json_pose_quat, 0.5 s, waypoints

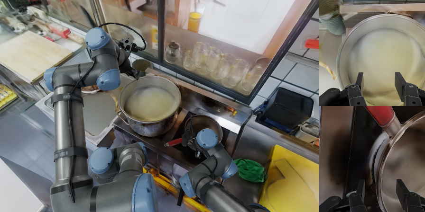R 352 -48 110, 31 6 -95, 93 19 32, 46. L 369 371 414, 45 0 -89, 0 -100 0, 47. Camera -88 -62 1006, 50 31 -81, 53 -85 0
{"right": {"position": [0.352, -0.048, 0.110], "rotation": [0.103, 0.624, 0.765, 0.124], "gripper": 0.046}, "left": {"position": [0.369, 0.371, 0.414], "rotation": [0.002, 0.973, 0.003, 0.232], "gripper": 0.047}}

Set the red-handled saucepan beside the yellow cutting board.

{"right": {"position": [0.361, -0.045, 0.081], "rotation": [0.101, 0.624, 0.764, 0.128], "gripper": 0.039}, "left": {"gripper": 0.022}}
